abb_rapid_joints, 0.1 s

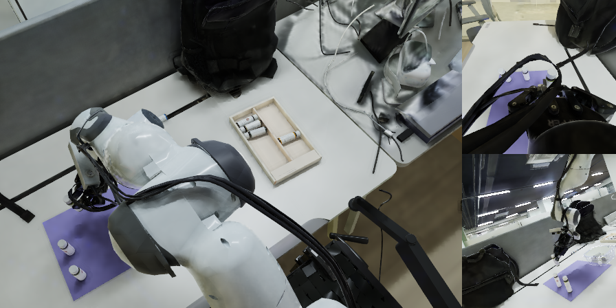R joints 5 37 -3 -106 74 126 45, 644 179 119, 13 76 -64, 99 -16 1, 21. Camera 37 102 1117, 41 -30 -86, -59 -81 0
MoveAbsJ [5.4,37.4,-3.1,-106.0,73.5,126.2,45.4], vmax, fine, tool0;
g_MoveTo 21.3;

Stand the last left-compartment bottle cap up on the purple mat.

MoveAbsJ [4.3,42.3,0.2,-102.4,78.9,124.5,42.3], vmax, fine, tool0;
g_MoveTo 0.5;
